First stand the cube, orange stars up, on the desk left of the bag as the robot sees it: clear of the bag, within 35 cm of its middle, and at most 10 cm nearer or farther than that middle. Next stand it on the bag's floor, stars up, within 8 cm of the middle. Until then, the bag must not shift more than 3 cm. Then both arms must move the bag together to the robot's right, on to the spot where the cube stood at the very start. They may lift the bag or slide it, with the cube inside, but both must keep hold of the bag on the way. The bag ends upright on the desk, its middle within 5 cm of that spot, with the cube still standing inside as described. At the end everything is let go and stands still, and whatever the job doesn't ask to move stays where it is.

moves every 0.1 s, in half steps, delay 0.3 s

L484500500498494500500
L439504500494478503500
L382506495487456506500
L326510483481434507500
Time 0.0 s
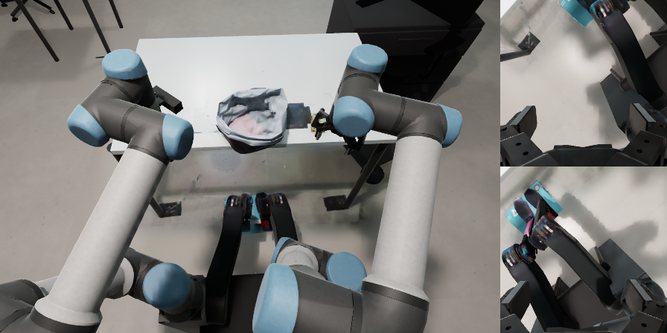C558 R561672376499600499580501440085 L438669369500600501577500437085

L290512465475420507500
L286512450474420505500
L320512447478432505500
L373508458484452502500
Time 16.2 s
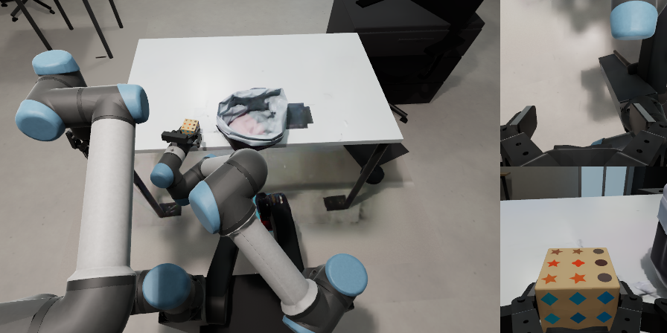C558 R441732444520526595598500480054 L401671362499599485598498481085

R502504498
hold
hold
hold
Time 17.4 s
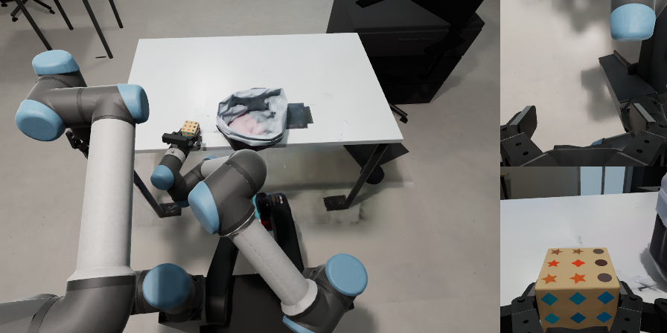C558 R442734444520526594598500479054 L401671362499599485598498481085

R500506502500500500531
R500502502500500500531
R500498502500500500531
R498498502500500500531
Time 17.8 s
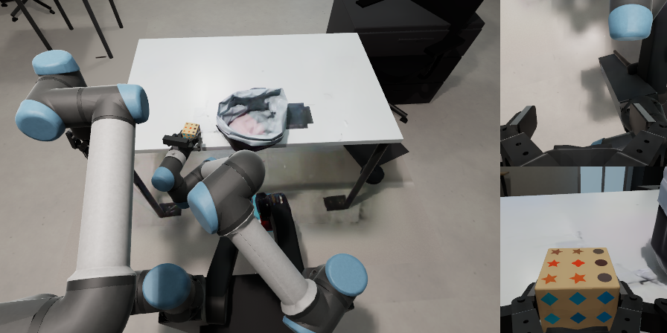C558 R442736444520526594598500479054 L401671362499599485598498481085

R500494502490500501530
R500492502480500505515
R500486500467500506500
R500480500453500510500
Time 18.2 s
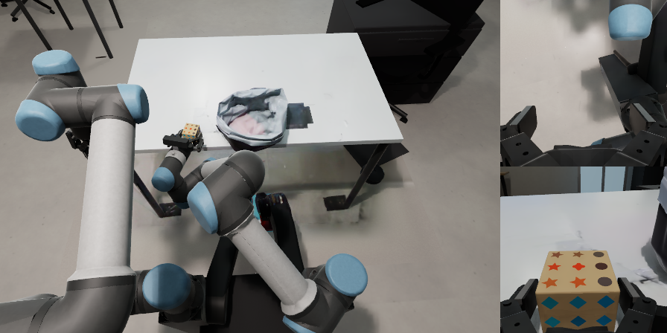C558 R441736444520527594598500480085 L401671362499599485598498481085

R502478500445500513500
R504476499439500514500
R506474497435500515500
R505472495433502515500
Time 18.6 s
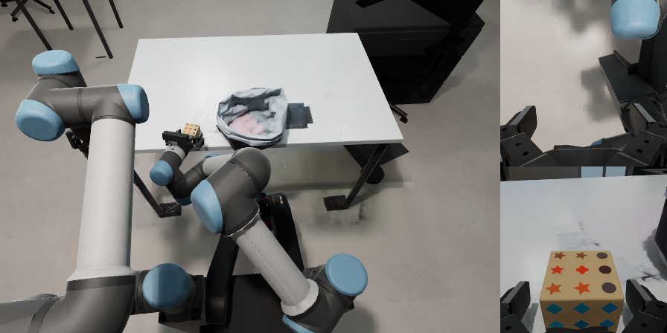C558 R441735444518541589598499480085 L401671362499599485598498481085

R507472495433502515500
R505470495433502515500
R505468495435502515500
R505468495437502514500
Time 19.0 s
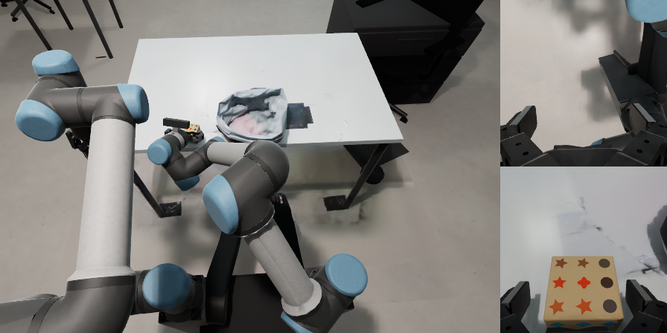C558 R441734444515564575598499481085 L401671362499599485598498481085

R503466496437502514500
R503466496435502515500
R503464496435502515500
R503462496433502515500
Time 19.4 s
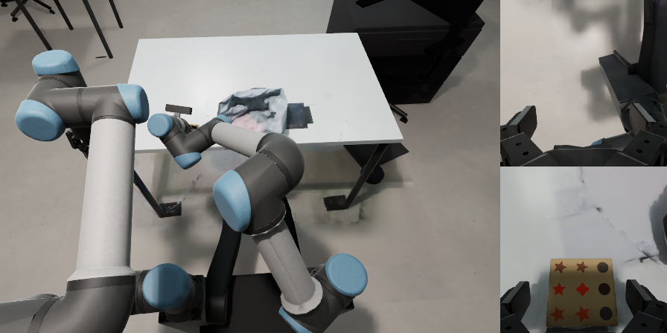C558 R441732444512583555598499480085 L401671362499599485598498481085

R503462496433502515500
R503464496433500515500
R503470496439500514500
R503474496447500513500
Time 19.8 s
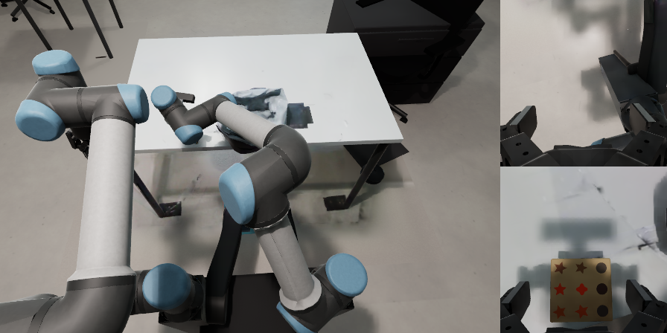C558 R441728443507595530598499480085 L401671362499599485598498481085

R504482497463502509500
R502488498474502505500
R502494500486502504500
R502496500492500501500
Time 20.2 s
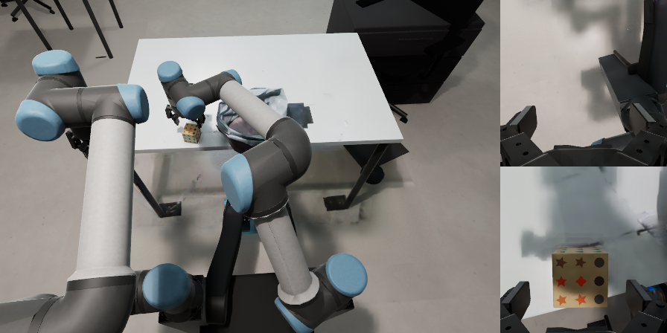C558 R441725443501600506598500480085 L401671362499599485598498481085

hold
hold
hold
hold
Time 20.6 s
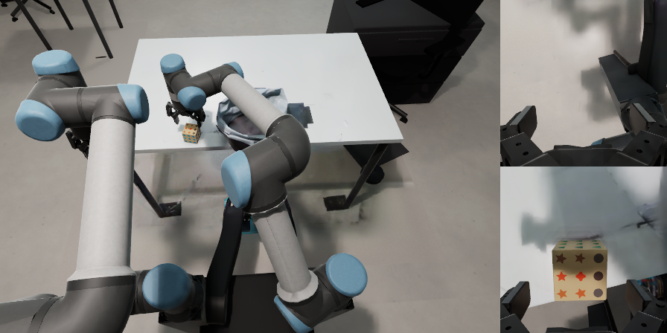C558 R441724442500600500598500480085 L401671362499599485598498481085

hold
hold
hold
R500512500
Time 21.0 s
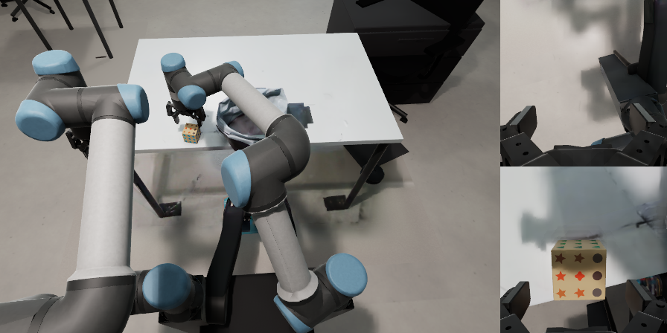C558 R441724443500600499598500480085 L401671362499599485598498481085

R500524502
R500526500
R500534500
R502540500
R502540500
R502544500500502500487
R502546500500502500487
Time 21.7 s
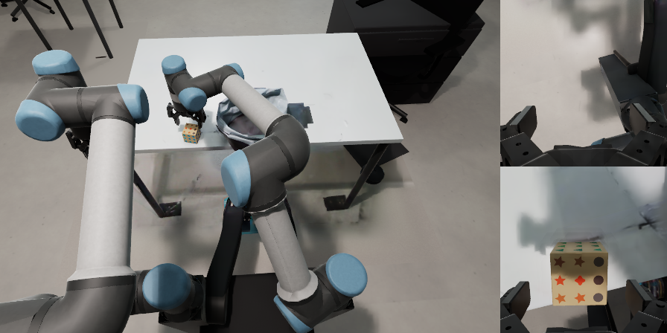C558 R441727443500600500598500480085 L401671362499599485598498481085

R502540500500500500487
R502542500
R502544500500500500494
R502536500
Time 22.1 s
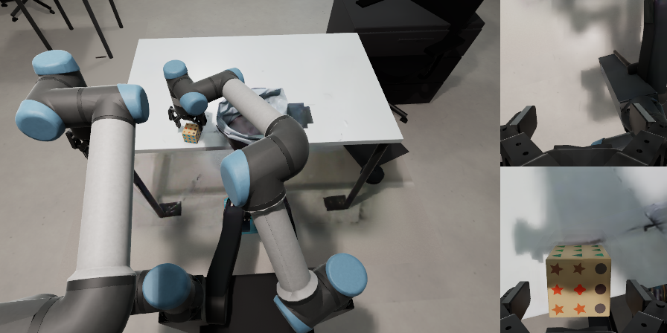C558 R441732443500600500598500480078 L401671362499599485598498481085

R502528500500500500460
R500518500500500500460
R500510500500500500460
R500504498
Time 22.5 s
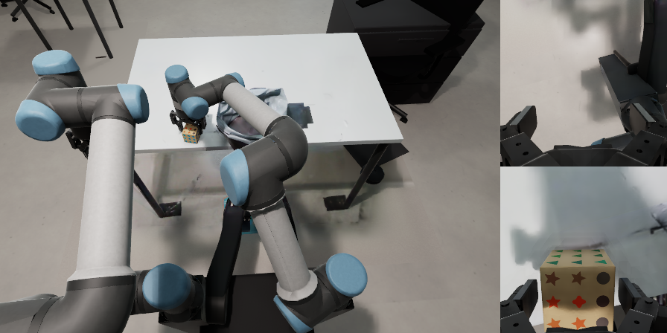C558 R441736443500600500598500480072 L401671362499599485598498481085

R500502498500500500460
R502502498500500500460
R506480499500500500460
R512456498500500500460
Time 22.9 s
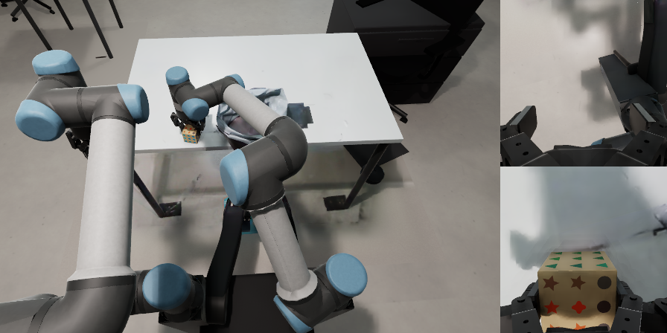C558 R441737443500600500598500480054 L401671362499599485598498481085

R522420501
R529384502
R535356503
R537336505
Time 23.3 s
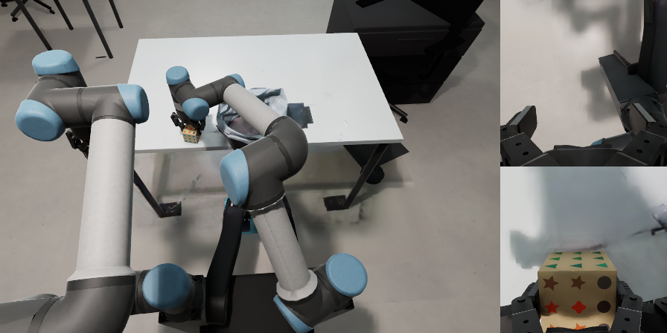C558 R442735443500600500598500480054 L401671362499599485598498481085

R547330504
R557330505502502500490
R547368502
R569376501502506500490
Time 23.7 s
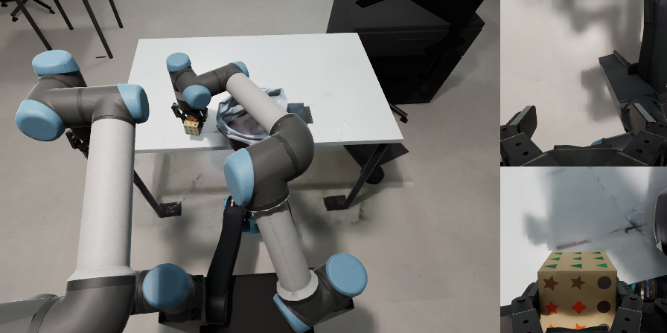C558 R446720444500600499598500480054 L401671362499599485598498481085

R589380500502508500490
R613382499502510500490
R631384499502512502490
R641388498502512502490
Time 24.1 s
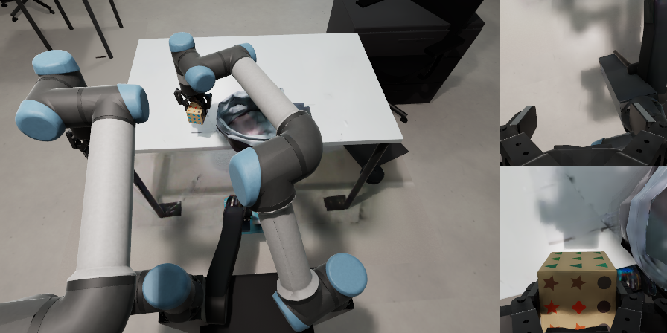C558 R453705444501600499598499478054 L401671362499599485598498481085

R611414498502510502490
R614416495500510500490
R614418495500510500490
R622412494500512500490
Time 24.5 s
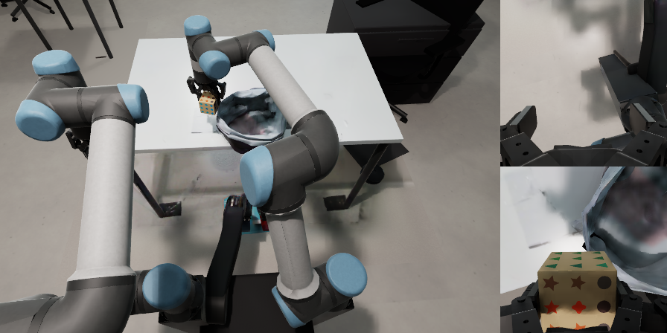C558 R469692445500600500596500474054 L401671362499599485598498481085

R618416494502512500490
R610422496502510500490
R580440495502508500490
R554458495
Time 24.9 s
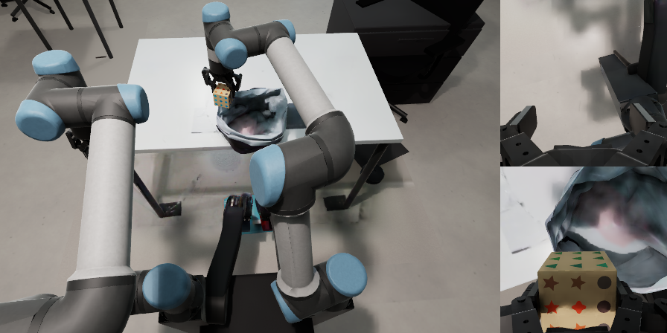C558 R482683445500600499595500469054 L401671362499599485598498481085

R531472494
R517482494
R509486495
R505488495
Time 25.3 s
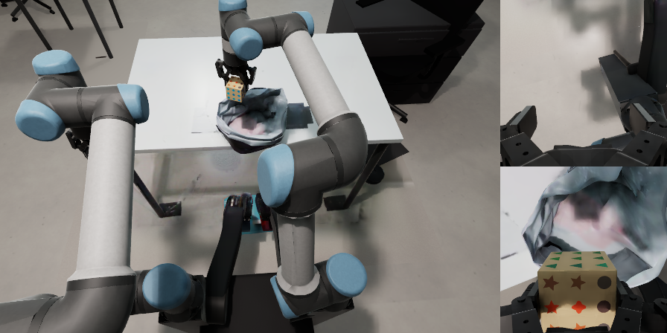C558 R491678445500600499594500466054 L401671362499599485598498481085

R503490496
R502494498
hold
hold
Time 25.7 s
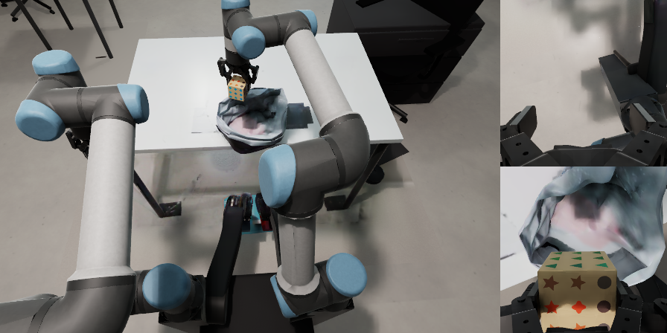C558 R492676444500600500594500466054 L401671362499599485598498481085

hold
hold
hold
R497516506
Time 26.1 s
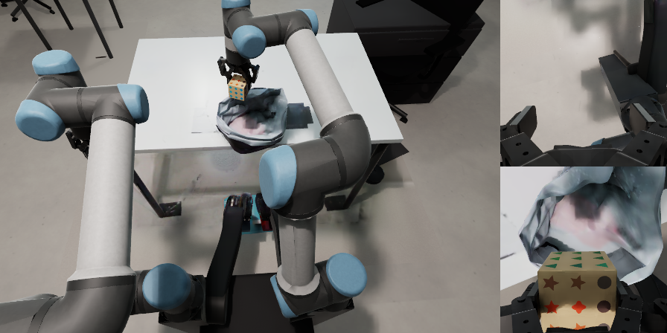C558 R493676444500600500594500466054 L401671362499599485598498481085

R494558519
R492616533
R492680545
R494736547
R497698537
R501716526
R504716514
